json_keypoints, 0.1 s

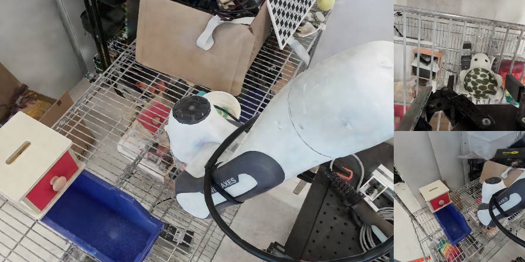R 598 104 10, 0 0 -100, -21 98 0, 77. Camera 393 402 847, 29 -45 -84, -84 -54 0
{"arm": {"points": [597.5, 103.7, 129.7, 607.9, 56.4, 9.7, 587.1, 151.1, 9.7]}}

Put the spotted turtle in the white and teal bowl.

{"arm": {"points": [597.4, 103.8, 129.7, 603.6, 75.7, 9.7, 591.3, 132.0, 9.7]}}
